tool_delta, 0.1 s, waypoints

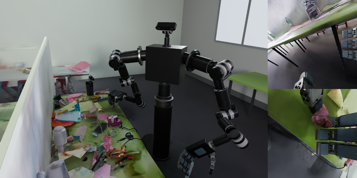R -204 845 1813, -5 99 9, 33 10 -94, 7, tips -108 -71 126, -100 -99 116, -62 -99 115, -40 -117 108. L 411 892 989, -12 33 -94, -98 9 16, 114, tips -111 41 144, -161 175 130, -136 196 130, -109 216 121. Base. Camera 878, 0 34 94, 100 0 0

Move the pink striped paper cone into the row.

R502501522500502508499t500500500i500500500m500500500 L501500499500500500500t500500500i501499500m500500500r501499500 B500500499
